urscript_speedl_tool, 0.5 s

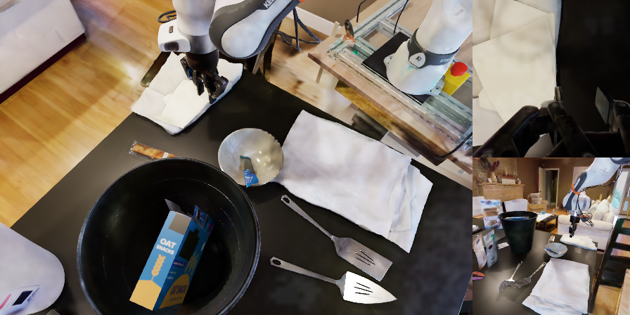R -79 636 514, 0 100 -5, 77 -3 -64, 40. Camera 737, 0 89 46, 100 0 0

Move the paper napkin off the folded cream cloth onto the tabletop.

speedl(in_tool([0.011, -0.010, 0.025, 0.00, 0.03, 0.01]), a=5)
rq_move(139)
